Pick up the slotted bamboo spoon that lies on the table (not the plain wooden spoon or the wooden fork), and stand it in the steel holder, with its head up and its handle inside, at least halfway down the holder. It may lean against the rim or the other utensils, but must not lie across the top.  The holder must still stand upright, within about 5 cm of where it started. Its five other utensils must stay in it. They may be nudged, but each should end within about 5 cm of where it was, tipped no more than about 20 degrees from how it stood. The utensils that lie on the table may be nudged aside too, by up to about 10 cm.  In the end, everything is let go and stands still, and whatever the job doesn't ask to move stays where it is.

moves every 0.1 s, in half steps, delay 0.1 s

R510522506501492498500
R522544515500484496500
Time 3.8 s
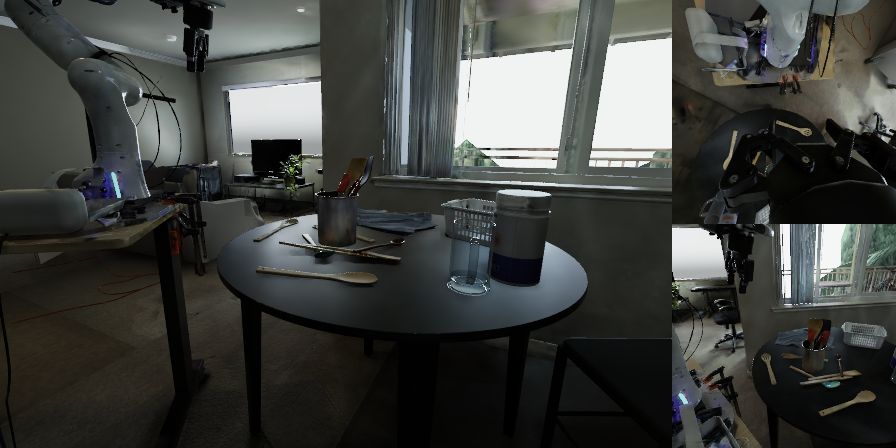C514 R399452510478596517494481598087e294387505

R534568522499476493500
R540582529499472493500
R542588530499468493500
R533568520498474495500
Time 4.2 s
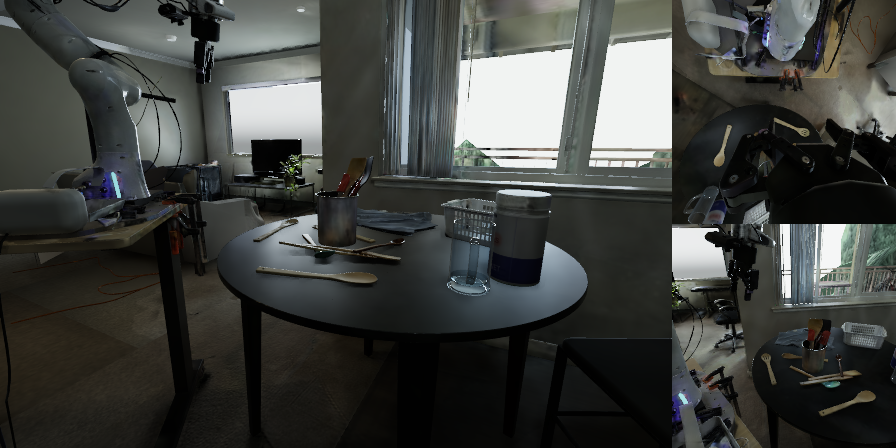C514 R404461513480597516484481597087e297386504

R534568518496474494500
R536570517497472492500
R541578521497468490500
R532564517497474492500
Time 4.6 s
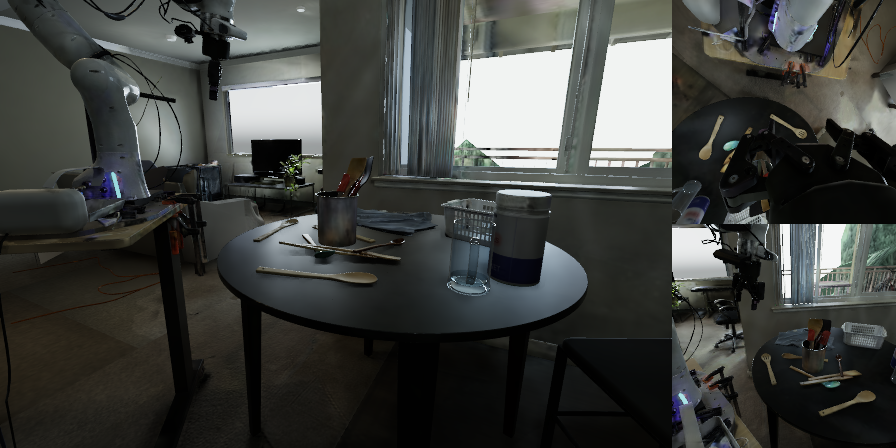C514 R409471517480597513472481594087e303383503

R534568518496472494500
R537570519497472492500
R543580522497468492500
R534566518496474494500
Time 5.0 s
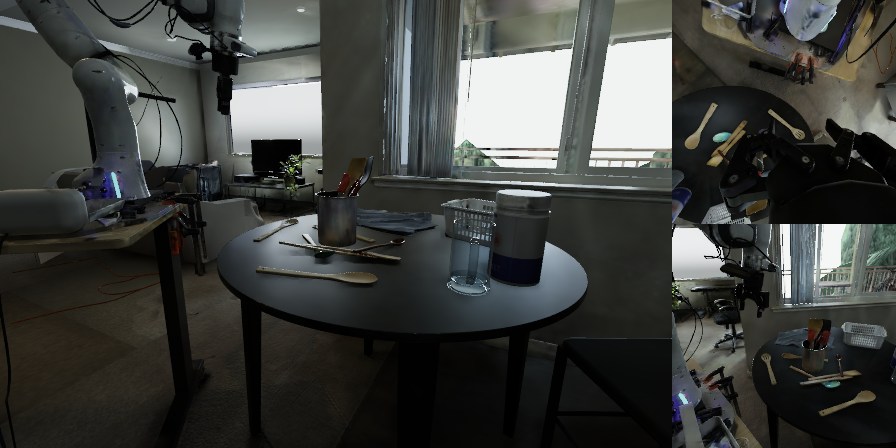C514 R413480520482598511461483591087e309381503

R534568518496472494500
R538572517497470492500
R543580522497468490500
R533566515499474493500
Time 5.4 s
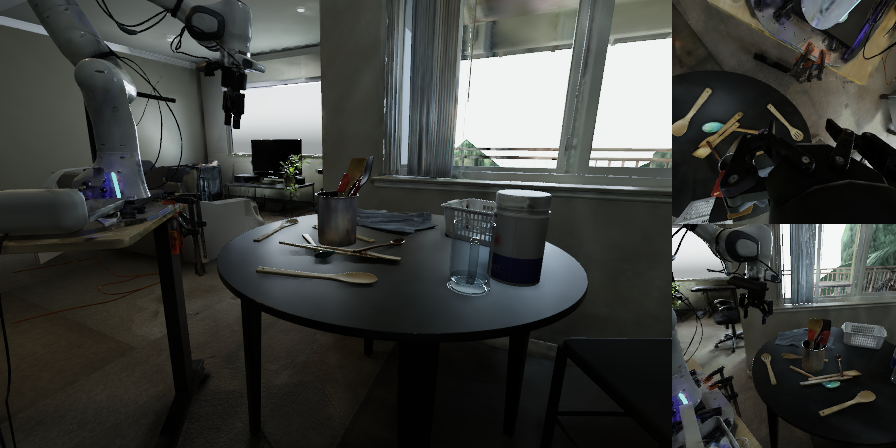C514 R419492524484598508448485584087e319378504

R534568518498474495500
R537572519499472493500
R544580524499468491500
R536566519499474493500
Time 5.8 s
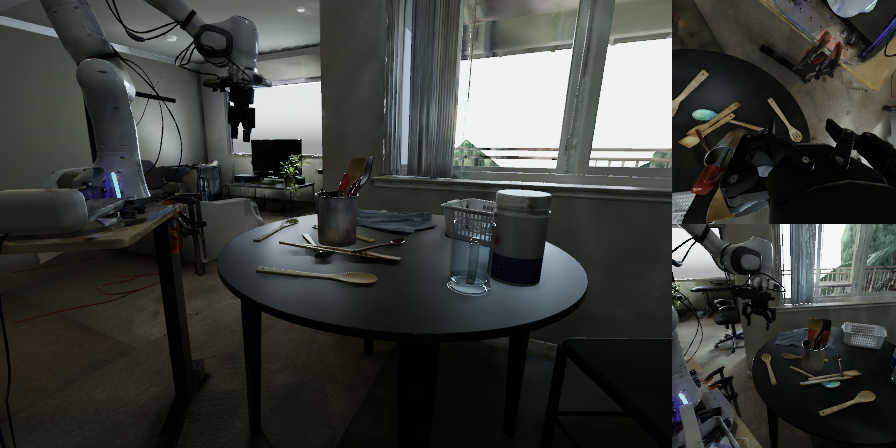C514 R424502528487599505437488577087e329377507

R535570520498474495500
R539572522500472494500
R545578527500470494500
R539564522500476496500
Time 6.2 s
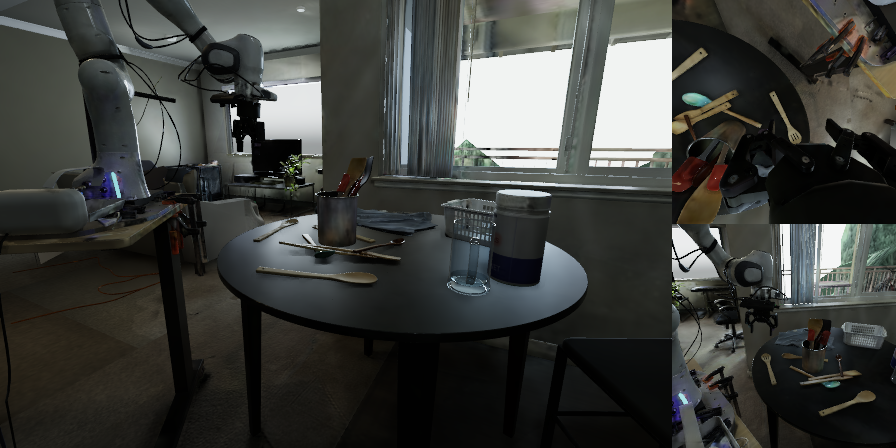C514 R428512531490599502427491568087e340377511

R542568523500476496500
R548570526500474494500
R553578530501470492500
R544564524500476494500
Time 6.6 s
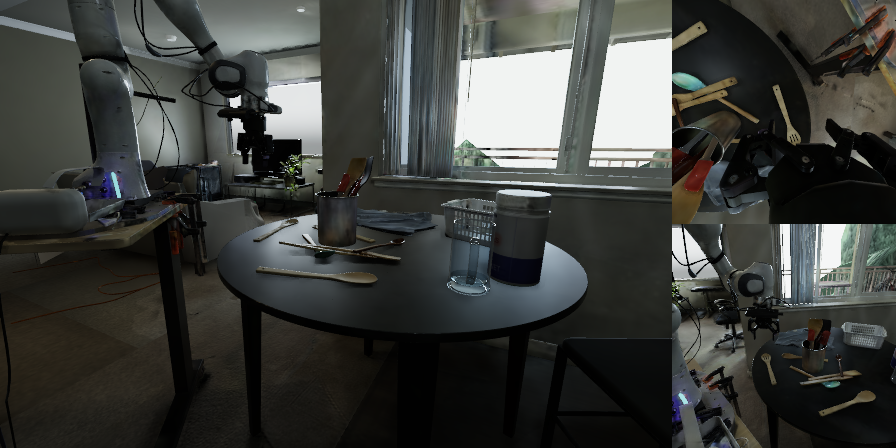C514 R433522534493600500419494559087e351378516

R545568527500476496500
R545566527500476496500
R545564529502476494500
R542560525501478496500
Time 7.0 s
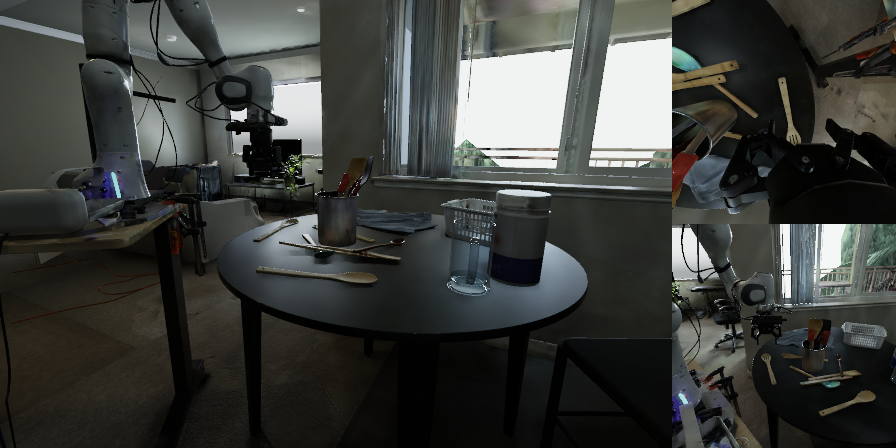C514 R438532537496600499413496549087e362382522

R535550520501482496500
R532540517501484496500
R529532514501486496500
R525524512501488496500
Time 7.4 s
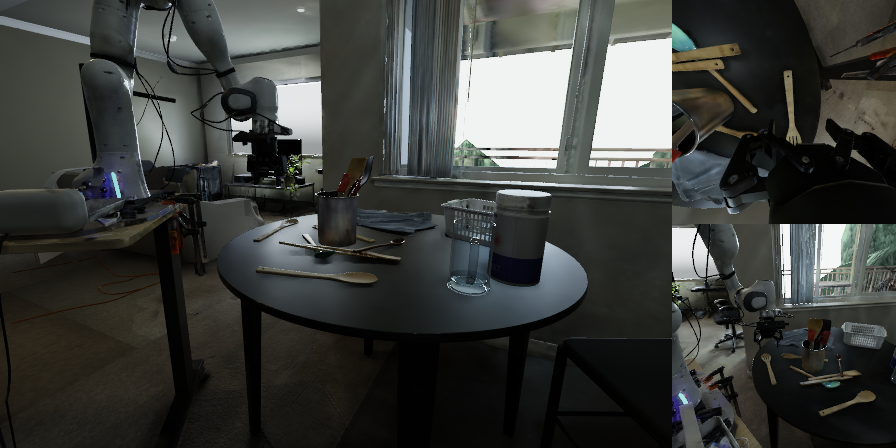C514 R441539540497600499409498541087e370386526

R524520510501490496500
R522518509501492496500
R520518508501492496500
R520520508501492496500
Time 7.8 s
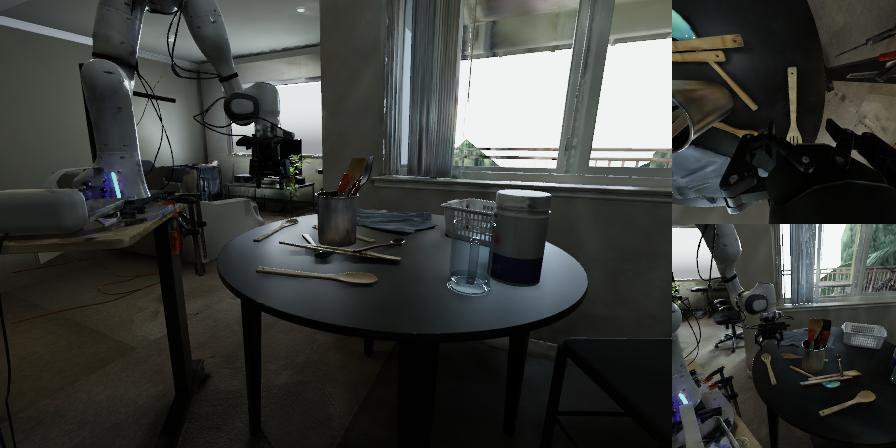C514 R443542541498600498407499537087e373388528

R517516507503494499500
R515512506
R514506503
R512502503
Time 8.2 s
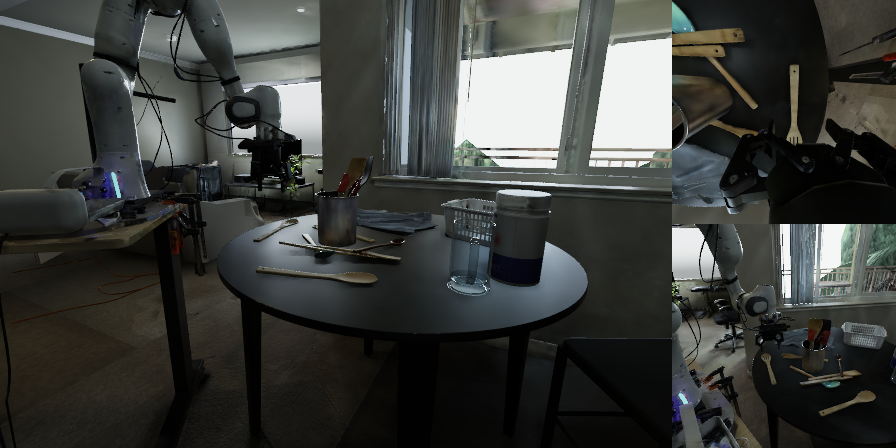C514 R444544542498600498406499535087e375389529

R510500502
R510500502
R508500501
R506500500
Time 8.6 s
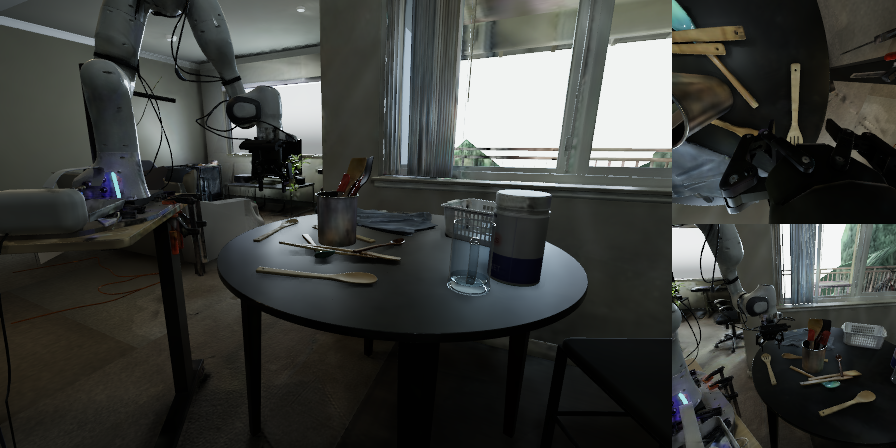C514 R445544542499600499406499535087e375389529

hold
hold
hold
hold
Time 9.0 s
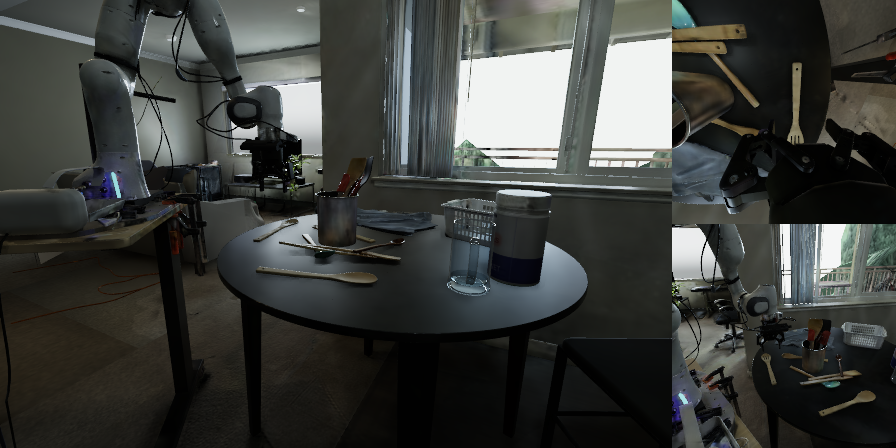C514 R445545542499600499406499534087e376390528

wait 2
R501524513500500500489
R503548529500498500489
R504570545498498499474
R505586552498498499483
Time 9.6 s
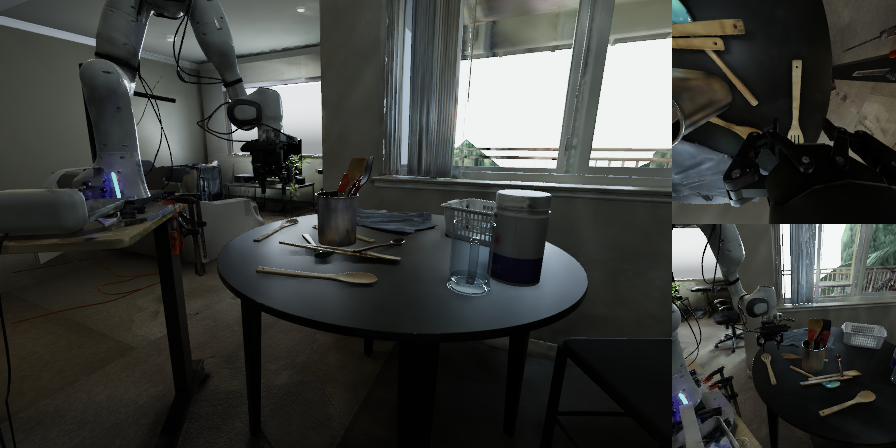C514 R445546543499600500406499534076e377391529

R509592553498500499484
R510594556498502499480
R513592555498502499487
R511578548498502499489
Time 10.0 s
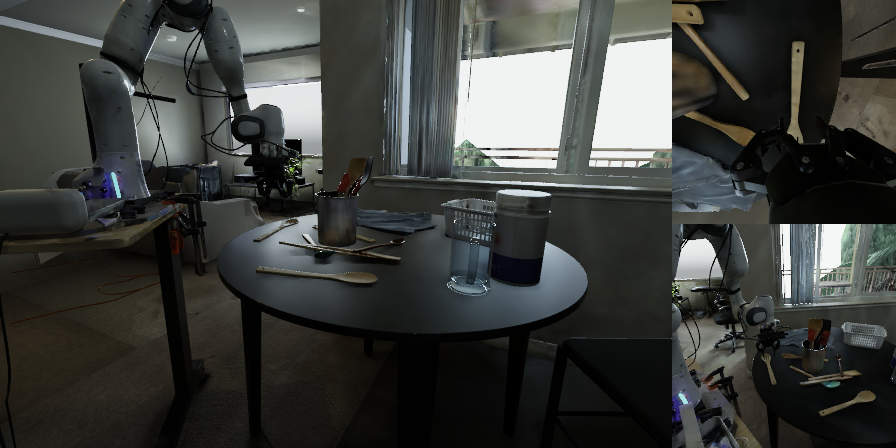C514 R446559552500600500405500531052e386400535

R511572537498504499494
R509564527
R508550518
R506544511
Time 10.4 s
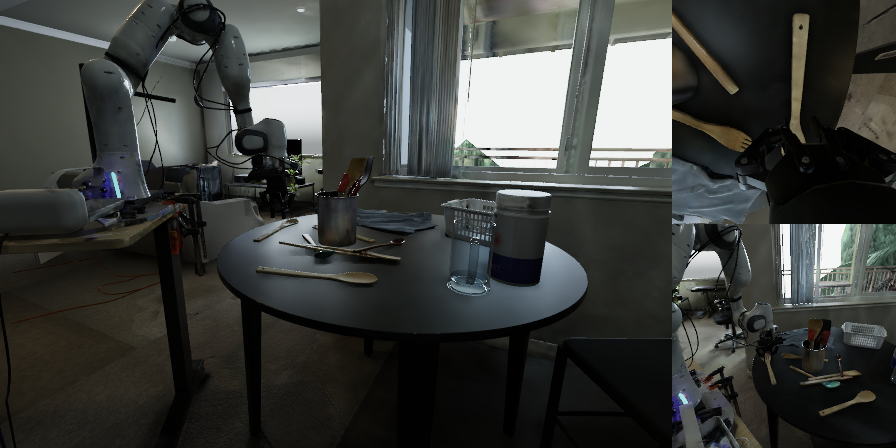C514 R446570557499600500405500531041e392408539

R505538509
R503534508
R502530505
R502526505
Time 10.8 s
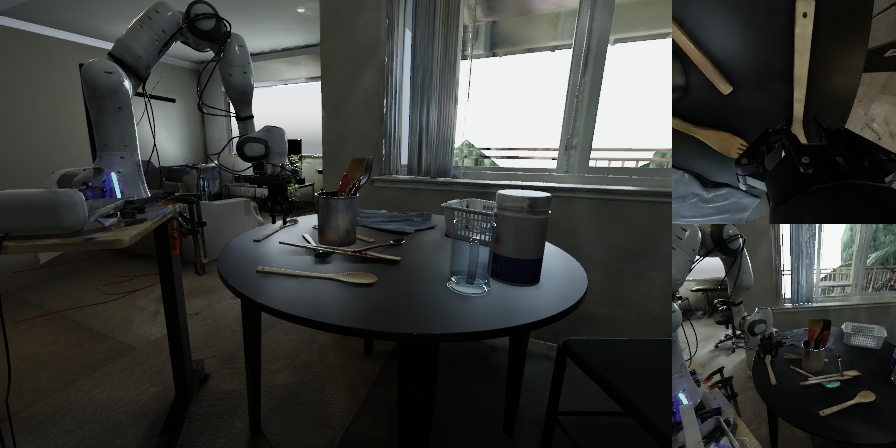C514 R447575557500600499405500531041e396413541

R500518504
R500516504
R500516504
R501514503
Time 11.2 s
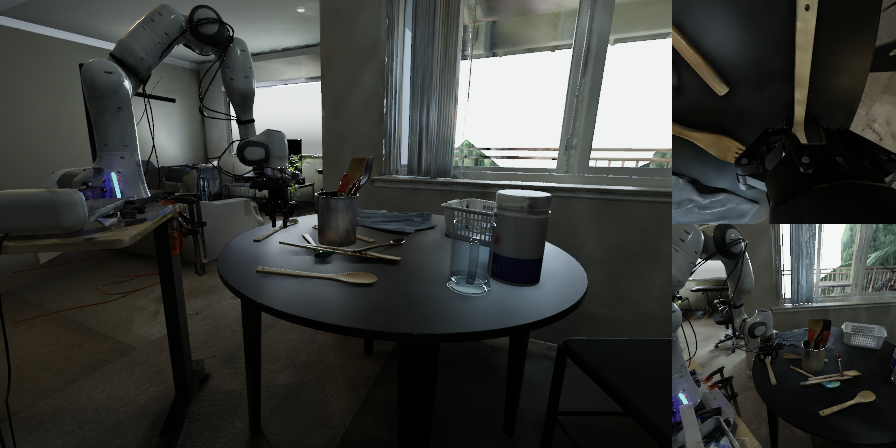C514 R447578558500600499405500531041e397415542

R501514503
R501512503
R501508503
R501504503
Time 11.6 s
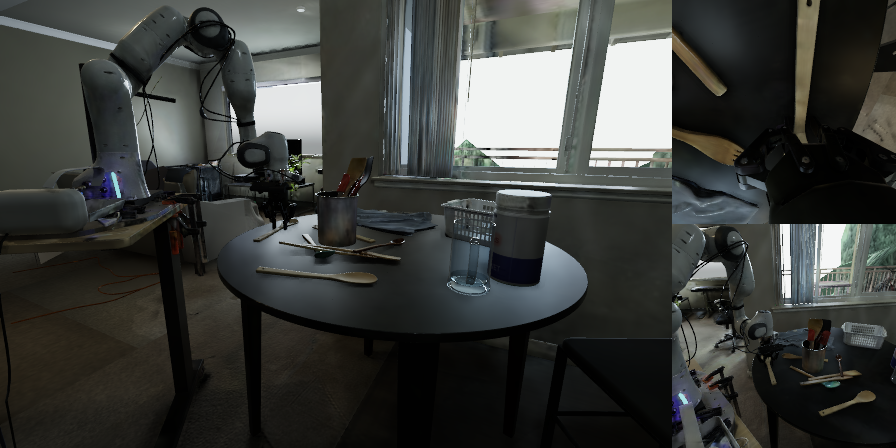C514 R447580558500600499405500531041e398417542

R499502502500502500460
R499502502500502500460
R499502502499502502461
R496500499499502502470
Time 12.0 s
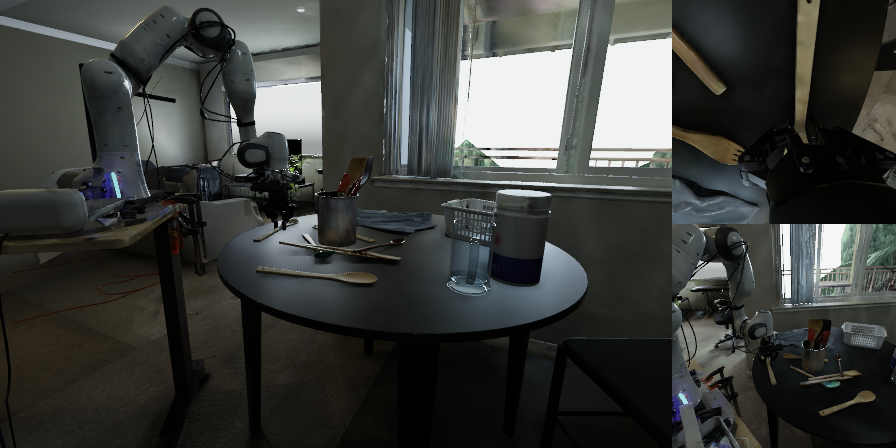C514 R447580558500600499405500532030e398417542

R497500497499502502478
R497500497499502502478
R497500497499502502478
R497500497
R497500497
R497500497
R497500497
R497500497
R497500497
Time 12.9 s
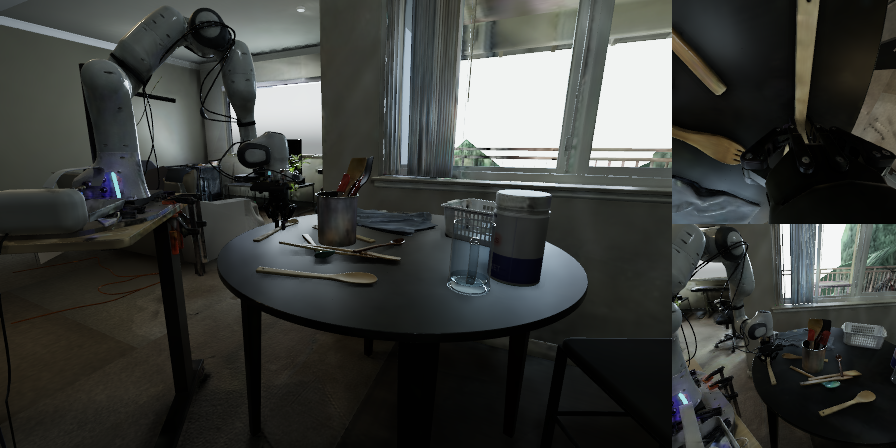C514 R447580558500600500405500532022e398417542

R496500499
R496500499
R496500499
R496500499
R496500499
R496500499
R496500499
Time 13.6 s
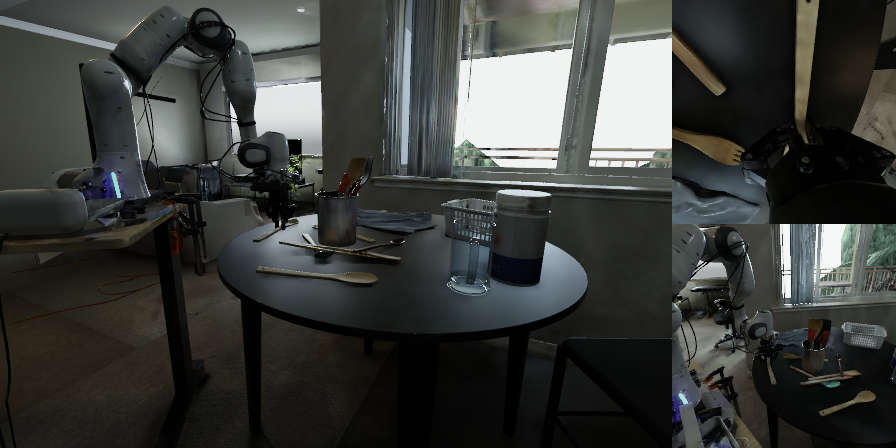C514 R447580558499600499406500533022e398417542

R496500499
R497500497
R496500499
R496500499
R497482497
R497462497
R511428489509500495490
R529396481519500490490
R546364471532500485490
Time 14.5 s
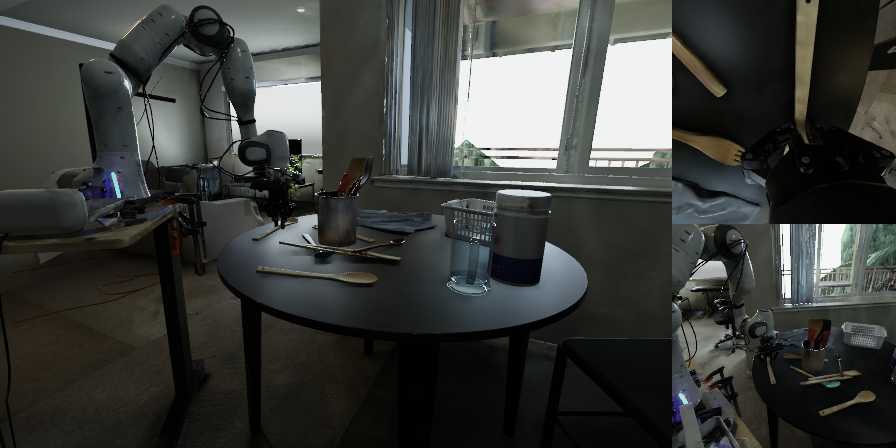C514 R447577558498600500406498534022e397414539

R558342458542498482490
R546372460533498483490
R545374458532496480490
R525412476521496485490
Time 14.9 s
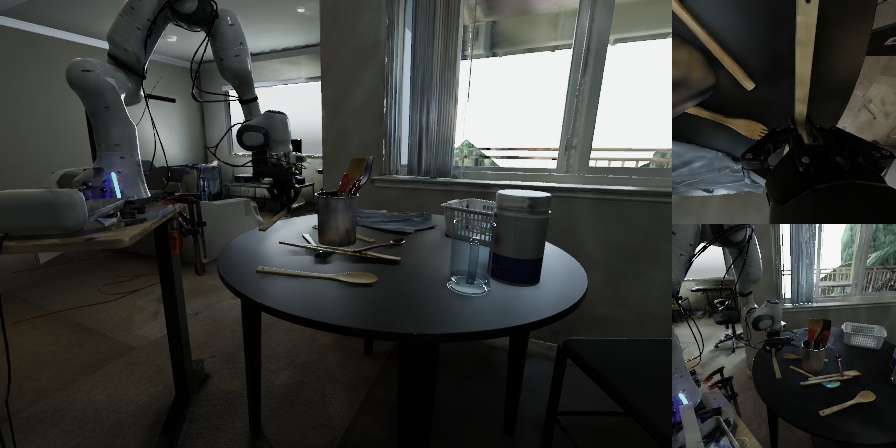C514 R454562554503599516406497535022e395405521

R530402484526496484490
R524422488519496486490
R537400478526496483490
R546380465533498481490
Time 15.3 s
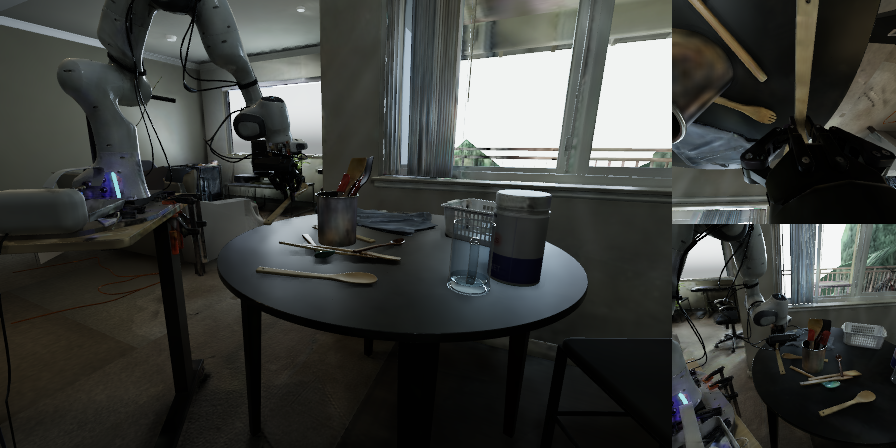C514 R459549550508595530406497535022e390400503

R558358457539498479490
R568346443541498478490
R571346440542500476490
R577348449545500475490
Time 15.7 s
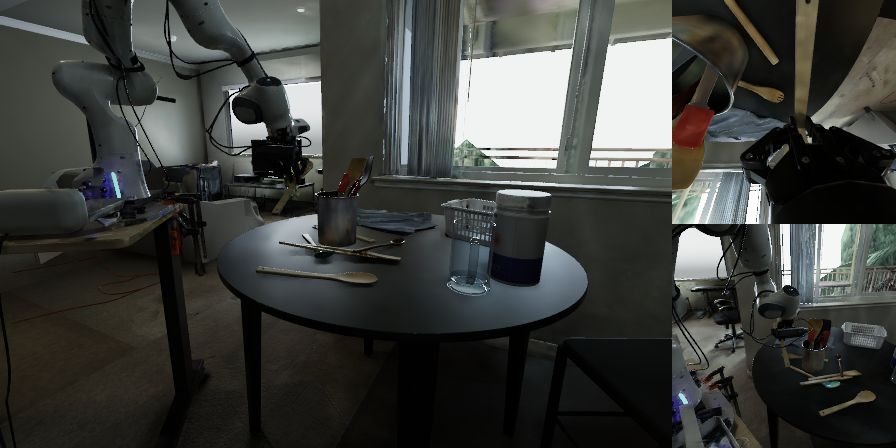C514 R466531544514586549406496534022e380397485

R586350457547500474490
R595352463549500474490
R596368465546502476490
R593382468542502476490
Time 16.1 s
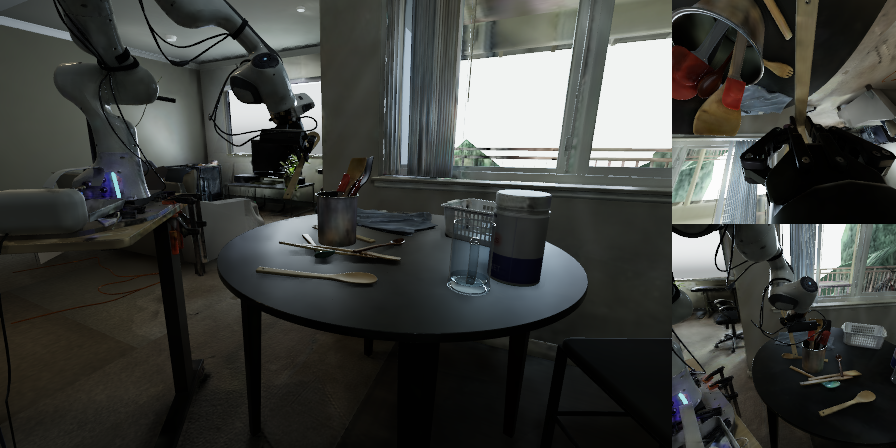C514 R475511536521572566406496534022e369397471

R570418481529502481490
R549448490519502486490
R533470498508502490490
R524478499504502491490
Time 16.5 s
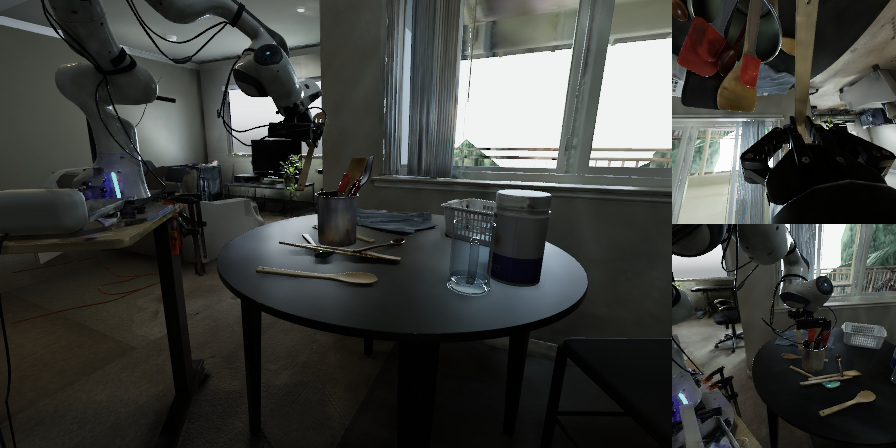C514 R482502533525560576406496534022e367403463

R521480496501502492490
R523482492499502491490
R519486490499502493490
R513492490
